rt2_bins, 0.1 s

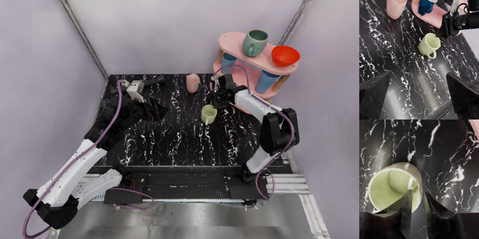R 386 -190 115, 51 17 -85, 28 -96 -2, 20. L 246 115 311, 76 -57 -29, -44 -80 41, 87. Camera -136 21 855, 51 0 -86, -2 -100 -2

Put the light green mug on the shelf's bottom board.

0 127 129 140 128 127 127 195 128 128 128 128 128 128 0
